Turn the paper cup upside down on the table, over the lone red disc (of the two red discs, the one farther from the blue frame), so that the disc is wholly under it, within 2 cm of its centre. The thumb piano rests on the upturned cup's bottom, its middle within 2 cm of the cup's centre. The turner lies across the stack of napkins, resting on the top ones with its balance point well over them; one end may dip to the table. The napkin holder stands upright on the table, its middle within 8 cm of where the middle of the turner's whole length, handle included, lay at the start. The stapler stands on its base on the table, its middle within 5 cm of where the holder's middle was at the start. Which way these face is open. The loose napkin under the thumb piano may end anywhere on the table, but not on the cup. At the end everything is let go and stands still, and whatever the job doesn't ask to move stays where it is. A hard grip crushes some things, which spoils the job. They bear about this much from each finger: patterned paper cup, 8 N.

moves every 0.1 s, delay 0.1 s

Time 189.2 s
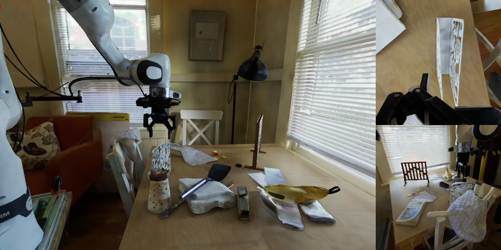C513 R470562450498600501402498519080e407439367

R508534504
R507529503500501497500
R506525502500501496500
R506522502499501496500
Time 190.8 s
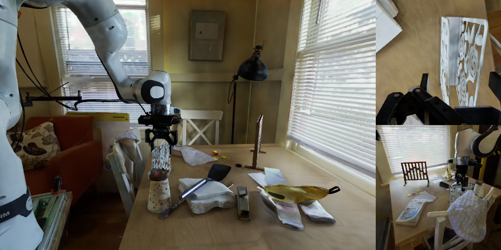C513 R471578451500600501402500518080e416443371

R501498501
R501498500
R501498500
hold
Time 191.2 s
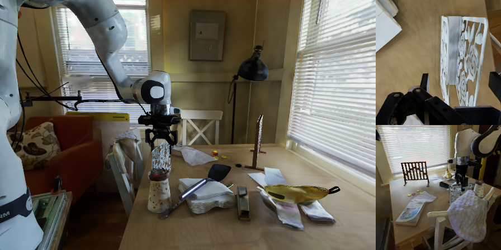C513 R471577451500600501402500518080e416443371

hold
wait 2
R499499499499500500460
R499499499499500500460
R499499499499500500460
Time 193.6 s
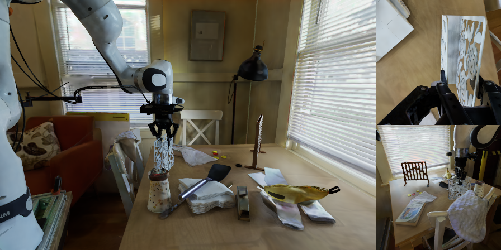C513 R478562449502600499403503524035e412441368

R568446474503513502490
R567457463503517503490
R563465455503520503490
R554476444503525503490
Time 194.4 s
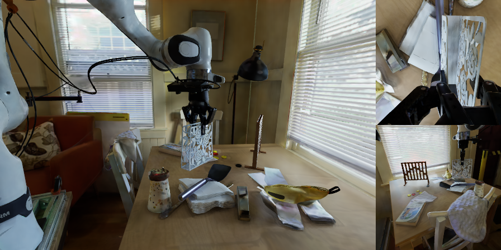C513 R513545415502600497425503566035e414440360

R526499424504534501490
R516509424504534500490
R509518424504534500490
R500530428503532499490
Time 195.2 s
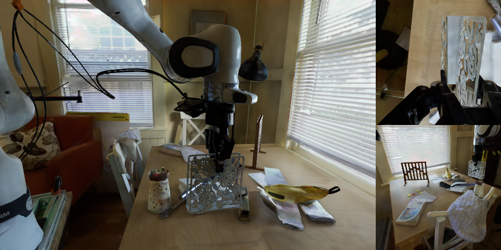C513 R519559370498600497476503597035e415439353

R497543484503511497490
R502536497503506498490
R506529502503503498490
R508520503503502498490
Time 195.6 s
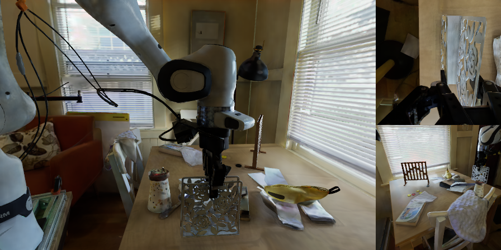C513 R515571363499600497486503599035e417440352

R509514503503502498490
R509511502503502498490
R508510502503502498490
R508507502502502498490
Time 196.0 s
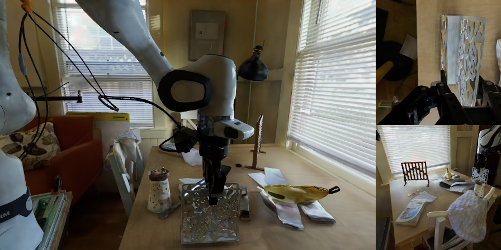C513 R516575363499600498487502599035e420441352

R508506502502502498490
R508504502502501497490
R508503502502501497490
R508502502502501498490
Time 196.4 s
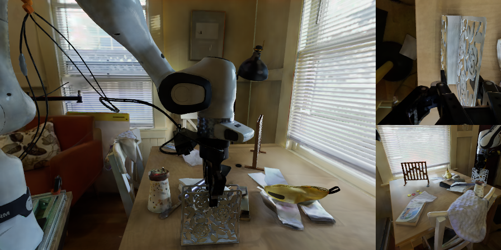C513 R516576363499600498487502599035e421442352

R507502501502501498490
R506502501
R505502501
R503501500
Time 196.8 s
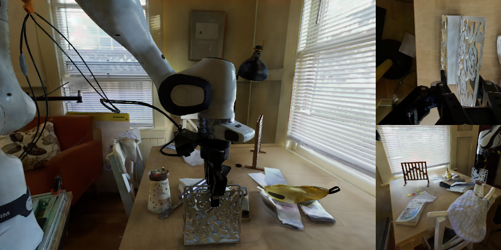C513 R517577364501600499488501599035e422442352

hold
hold
hold
hold
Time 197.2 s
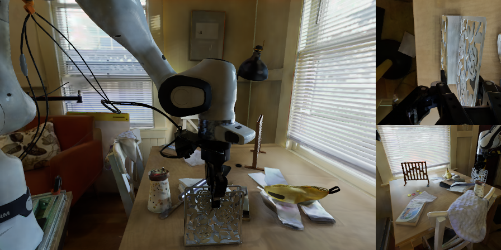C513 R517577364501600499489501599035e422442352

hold
hold
hold
hold
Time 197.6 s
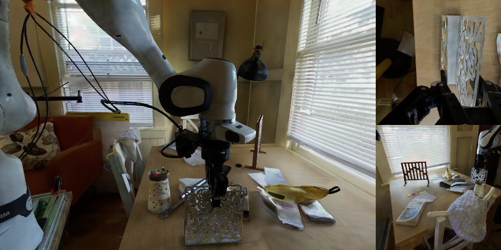C513 R518577364501600499488501599035e422442352

hold
hold
hold
R499501500500500500529
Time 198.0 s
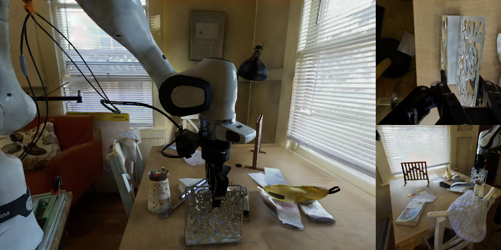C513 R518577364501600499488501599035e422442352

R499501500500500500529
R499500500500500500529
R499501500500500500522
R498501500500500501513
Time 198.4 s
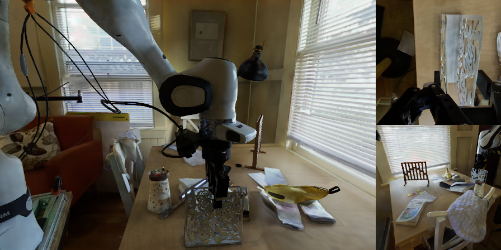C513 R518576364501600500488501599055e422442352

R498501500
R498501500
R498501500
R498501500
R498501500
R498501500
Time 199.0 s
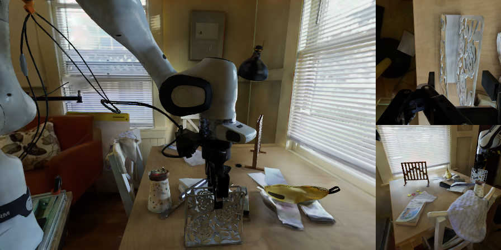C513 R518577364501600500488501599064e422442352

hold
hold
R500490500
R500479500
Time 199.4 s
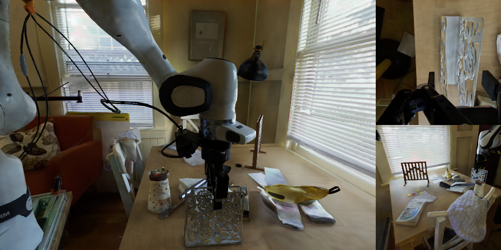C513 R517577364500600500488501599064e422442352

R503460502500503499500
R504443504500507499500
R507445509500516499500
R510454514500524499500
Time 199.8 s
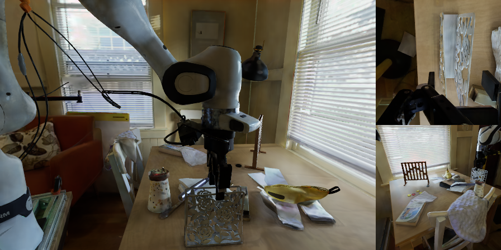C513 R519568364500600500490500600064e419441352

R513471519499532499500
R516484522499537500500
R519492523499539500500
R522497523499540500500
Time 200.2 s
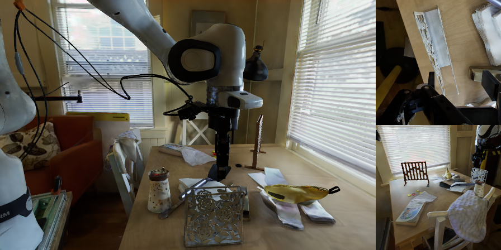C513 R523558370501600501524499597064e417440353

R524500522499541500500
R525501522499541501500
R526501522498541501500
R526501522498541501500
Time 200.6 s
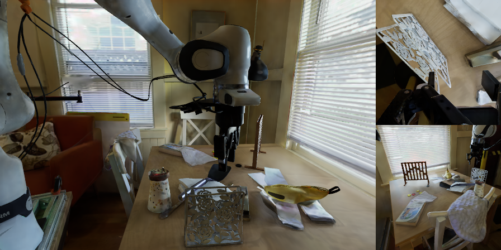C513 R529557377500600501559499581064e422442355

R527503521498541501500
R527504520498541500500
R527508519498541500500
R527512519498541500500
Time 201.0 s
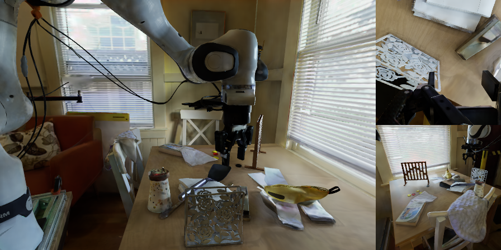C513 R535558384500600501585499552064e428445357

R526518520498541501500
R526523521498541501500
R527532521498541501500
R528540521498541501500
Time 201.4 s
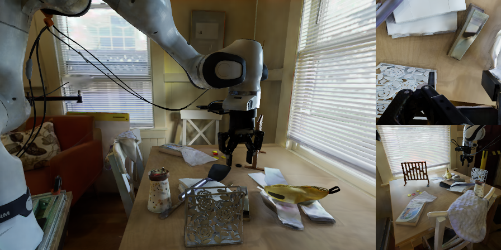C513 R541564390499600501599501516064e435450361

R525543518498536500500
R524544515498530499500
R520530510498520498500
R516516506498512497500
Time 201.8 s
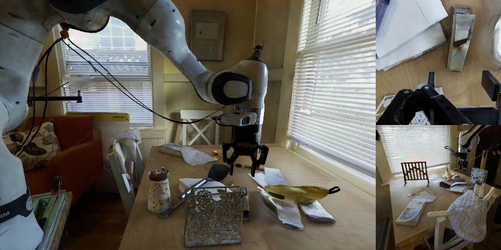C513 R544575394497600500599503489064e442456365

R513504503499508497500
R510498502499506497500
R508497502499505497500
R506498501499504497500
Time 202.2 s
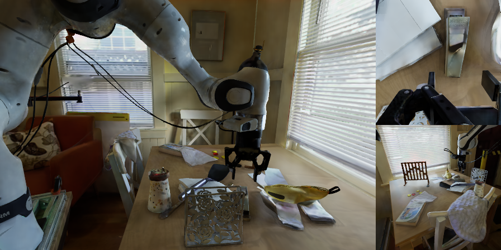C513 R547578395497600500599503484064e445459366

R505499502499503497500
R503500501
hold
R500502499
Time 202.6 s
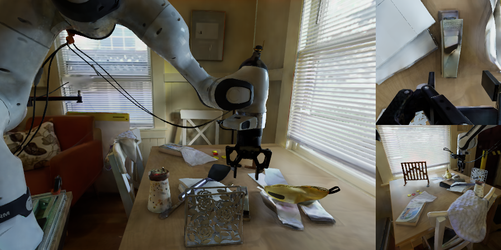C513 R548577396499600500598501481064e445459367

R499502498
R499501498
R498501499
hold
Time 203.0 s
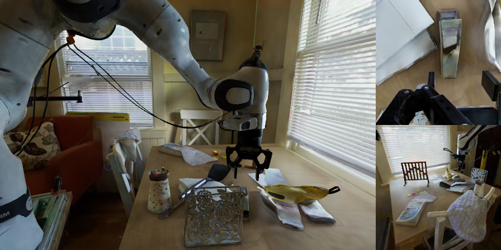C513 R548578395500600499598500480064e445459367

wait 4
R499498500
R499498499
R499498499
R499498499
R499498499
R499498499
R499498499
R499507498500499500491
R499516496500498501491
R500531494500498501493
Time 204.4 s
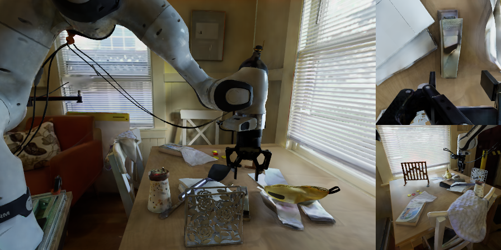C513 R548579395500600499598500480059e445459367

R502544492500497500500
R504548493500496500500
R505547493500497500500
R505541496
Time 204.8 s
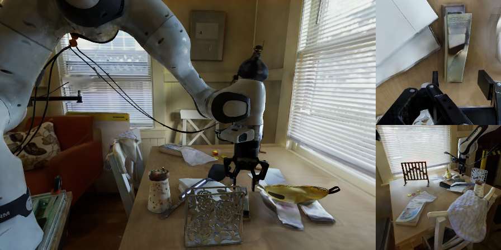C513 R546590393500600499598500482055e447462368

R506534498
R506531499
R505529499
R505528499
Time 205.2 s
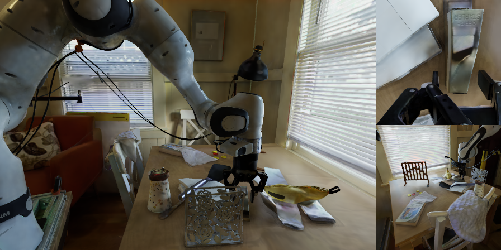C513 R546597393500600498598500482055e450466369

R505526499
R504523499
R504521500
R505516500
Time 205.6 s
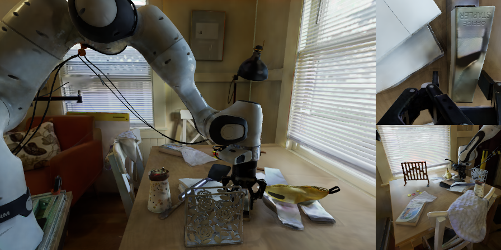C513 R546603392500600498598500482055e452468370

R505512500
R506509501
R506507501
R506507501
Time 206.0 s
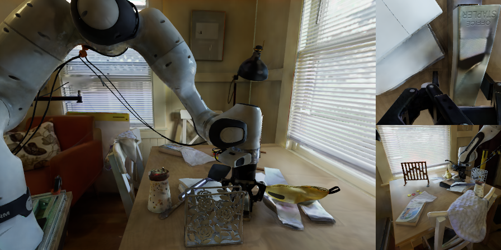C513 R545604392500600498598500482055e453469370

R506507501
R506507501
R505506501
R504504502
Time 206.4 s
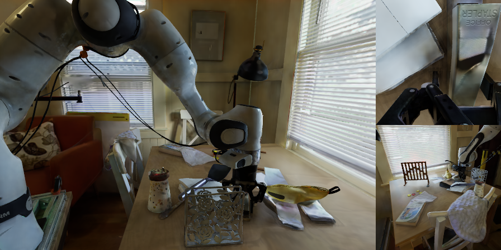C513 R546606392500600498599500484055e453470370

R502502503
R501500503
R500499502
R499498500
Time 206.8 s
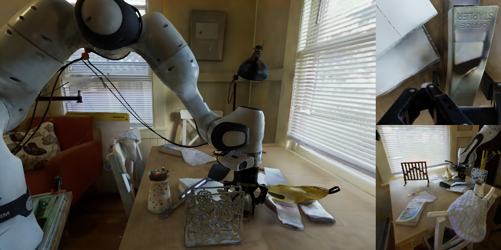C513 R547606393500600499599500483055e454471370

R498499499
R498499499
R498499499
R498499499
R498499499
R498499499
R498499499
R498499499
R498499499
R498499499
R498499499
R498499499
R498499499500500501460
R498499499500500501460
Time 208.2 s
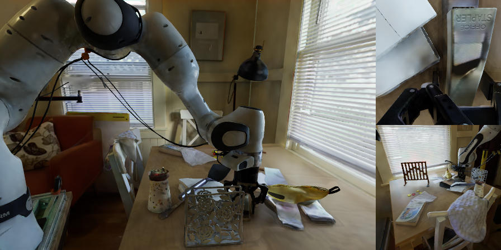C513 R547606393500600499599500483053e454471370

R498499499500500501460
R499499499500500500460
R499499500500500500464
R499499500500500500464
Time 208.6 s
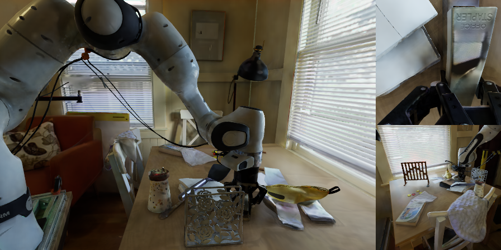C513 R547606393499600499599500483035e454471370

R499499500500500500464
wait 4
R500490499
R502482499
R503461500
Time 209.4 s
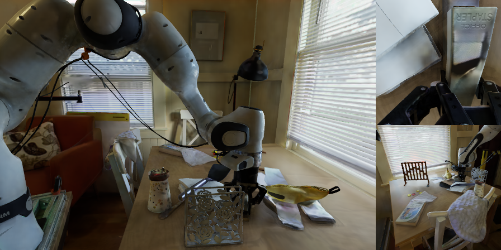C513 R547606392499600499599501483035e454471370

R504441501
R495433507
R486433513500498499490
R465446526
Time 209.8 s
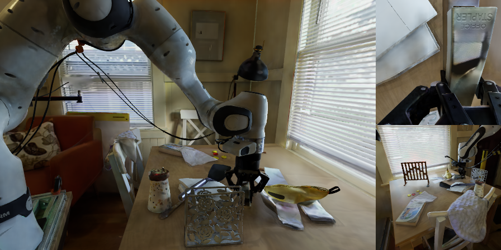C513 R547593393498600500599502483035e449465368

R448459536499497499490
R434473544499497499490
R427481547499498499490
R426486548499498497490
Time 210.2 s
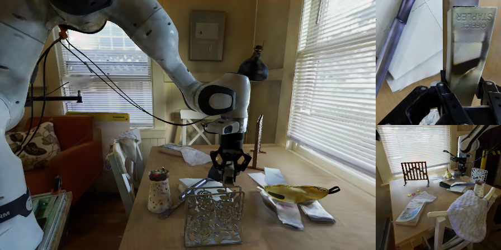C513 R532582404496600500599504489035e438454369

R429488547499499496490
R431491546499499495490
R433493546499498494490
R436497546499498494490
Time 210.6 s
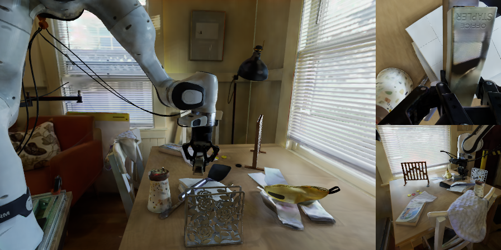C513 R505580421494600500600506493035e425447371

R437501547499498494490
R440510547499499494490
R442517547500499494490
R453530541501499494490
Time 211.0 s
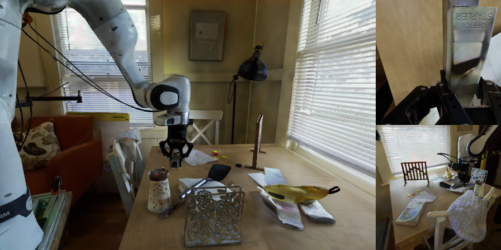C513 R485583433494600498600505497035e419444373

R463540536501500494490
R482545526501501495490
R496548520501501496490
R507540516501501496490
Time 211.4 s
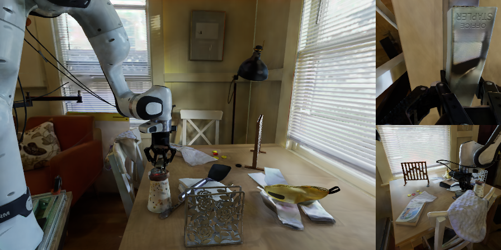C513 R469594440496600498600504499036e418446378

R512531515501502496490
R514520516502502495490
R515513517502502495490
R515509517502501495490
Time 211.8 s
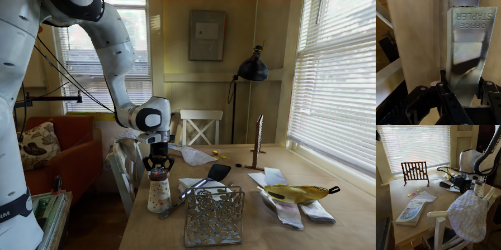C513 R468603440495600498600504499036e422450383

R514509516501501496490
R514507516501501496490
R514505516502501496490
R514504516502501495490
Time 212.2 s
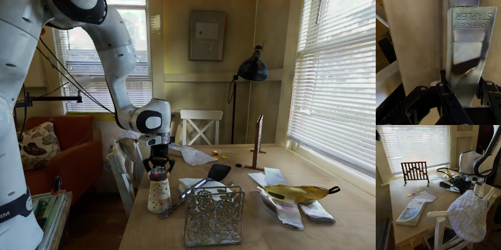C513 R468605440495600498600505499036e424451384

R513503516502501495490
R513502515501501496490
R512502515501502496490
R511502513501502497490
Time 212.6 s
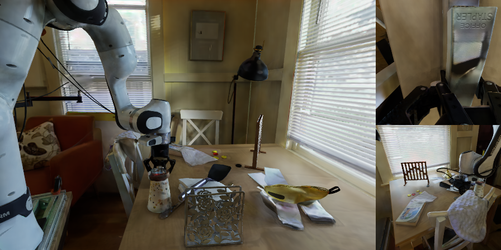C513 R470605442497600498600503499036e424452384

R507503509
R504502505
R502501501
hold
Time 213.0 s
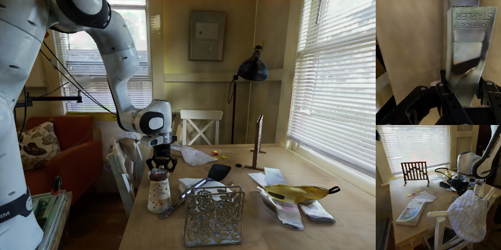C513 R472606444499600499600501498036e425453386

hold
R499498499
R499498499
R499498499500500500525
R499498499500500500525
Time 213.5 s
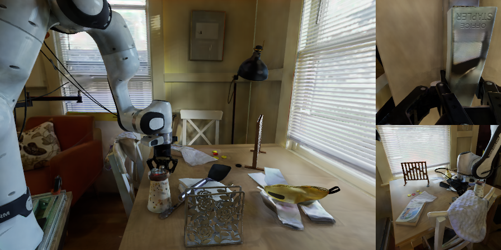C513 R472606444499600499600501498036e425453386

R499498499500500500525
R498499498500500500518
R497500498500500500509
R497500497
